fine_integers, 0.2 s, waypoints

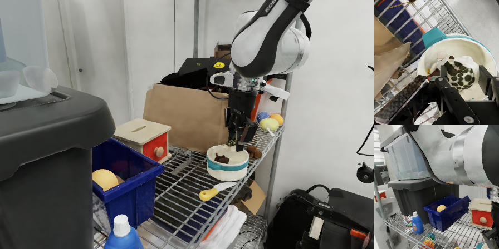R 601 -239 92, 5 -2 -100, -81 58 -5, 44. Camera 351 325 377, 57 -74 -35, -79 -61 2
60098,-23926,9221,-14226,27618,-611,4365

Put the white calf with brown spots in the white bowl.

60574,-23560,7021,-14267,27028,-662,409
